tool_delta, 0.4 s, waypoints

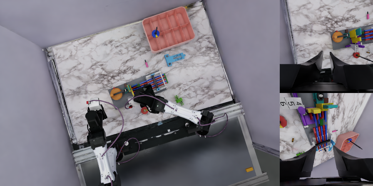R 42 1288 85, -31 87 37, -32 -46 83, 59. L -235 1240 -25, -12 70 70, 98 -4 20, 22. Camera 1462, 0 100 5, 100 0 0

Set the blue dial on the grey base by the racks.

R462611557465519573501 L499485493499509507501
